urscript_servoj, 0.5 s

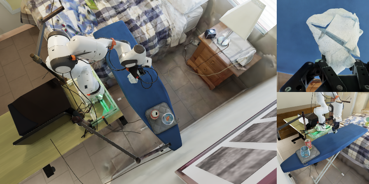R joints -17 -18 -1 -153 -1 137 -22, 381 -119 113, 1 1 -100, -11 99 1, 44. Camera 75 -565 1271, 17 25 -95, 84 -55 0
servoj([-0.2891, -0.3075, -0.0161, -2.6786, -0.0190, 2.3896, -0.3926])
rq_move(126)

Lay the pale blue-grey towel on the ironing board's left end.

servoj([-0.0200, -0.3631, 0.1437, -2.7146, 0.0477, 2.3660, -0.4969])
rq_move(243)
